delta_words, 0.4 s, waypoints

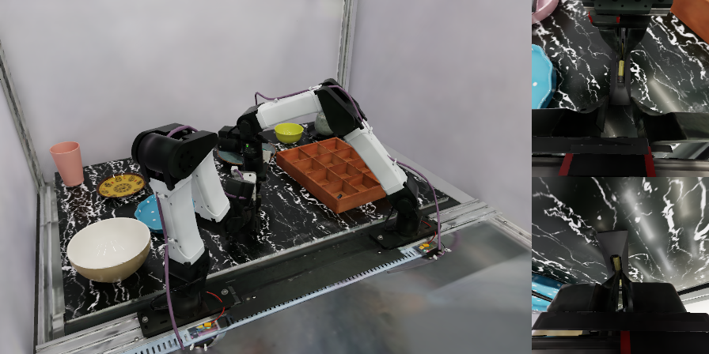R -38 676 1012, 5 99 9, 98 -3 -19, 3. L -57 686 916, 13 47 88, 99 -1 -14, 44. Camera 705, 0 51 86, 100 0 0

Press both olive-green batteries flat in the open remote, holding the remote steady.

R left 2 up 5 away 3 tipaway 2 ccw 1 close 1 L right 0 ccw 1 close 14
